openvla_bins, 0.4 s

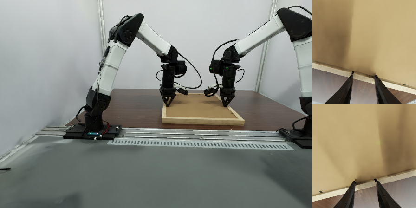R 360 -6 858, 3 92 39, 31 -38 87, 44. L 56 -8 869, -4 92 38, 18 38 -91, 47. Camera 303, 0 -95 -31

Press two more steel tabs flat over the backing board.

126 128 128 126 104 121 117 130 128 128 126 151 134 127
